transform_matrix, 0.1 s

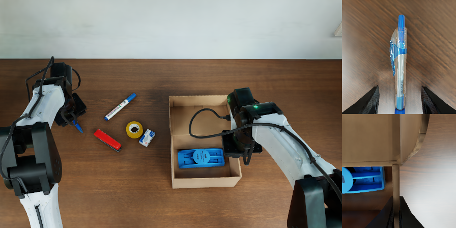R 347 -188 83, 7 -2 -100, 2 -100 2, 5. L 499 341 14, 17 16 -97, 64 -77 -1, 44. Camera 35 17 868, 49 -2 -87, -1 -100 2
right matrix: 0.997 0.016 0.074 0.347 0.017 -1.000 -0.016 -0.188 0.074 0.017 -0.997 0.083; gripper: 0.005
left matrix: 0.745 0.644 0.173 0.499 0.624 -0.765 0.160 0.341 0.235 -0.011 -0.972 0.014; gripper: 0.044

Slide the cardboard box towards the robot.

right matrix: 0.997 0.013 0.079 0.348 0.013 -1.000 -0.002 -0.186 0.079 0.003 -0.997 0.085; gripper: 0.000
left matrix: 0.746 0.644 0.173 0.499 0.623 -0.765 0.162 0.341 0.236 -0.013 -0.972 0.014; gripper: 0.043
